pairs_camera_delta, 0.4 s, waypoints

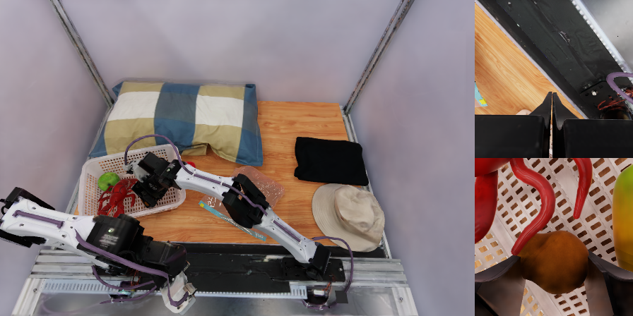R -323 153 951, -67 40 62, 30 -61 73, 56. L -159 280 670, 35 59 73, -68 69 -23, 0. Camera 919, 2 -54 -84

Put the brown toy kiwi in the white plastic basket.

R: position x=+1 y=-7 z=+7 rotation rx=+1.2 ry=-0.3 rz=+1.0 grip=+17 | L: position x=+0 y=+0 z=+0 rotation rx=+0.0 ry=-0.1 rz=+0.1
